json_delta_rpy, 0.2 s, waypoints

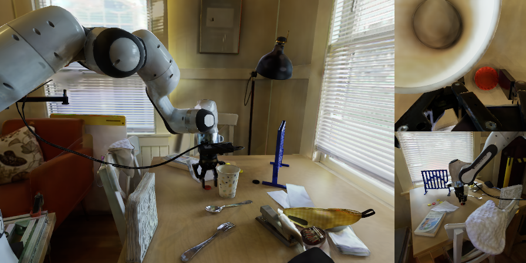R 653 240 17, -1 -16 -99, -99 16 -2, 48. Camera 266 -515 440, 39 89 -23, 92 -40 2

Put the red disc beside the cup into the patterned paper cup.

{"arm": {"position": {"x": -7.5, "y": 1.9, "z": -3.1}, "rotation": {"roll": 1.5, "pitch": 1.0, "yaw": -0.6}}}
